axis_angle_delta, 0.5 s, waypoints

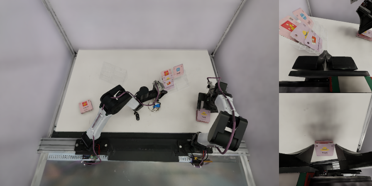R 229 -395 38, 31 -6 -95, -19 -98 0, 78. L 354 -153 41, 42 -90 -7, -91 -42 -2, 0. Camera -179 11 941, 50 2 -87, 2 -100 -1

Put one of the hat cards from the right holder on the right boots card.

right position: -0.1 0.2 0.1; rotation: 0.43 0.85 0.29 0.6; gripper: 7.3
left position: -0.3 0.3 -1.7; rotation: 0.69 0.72 0.03 3.5
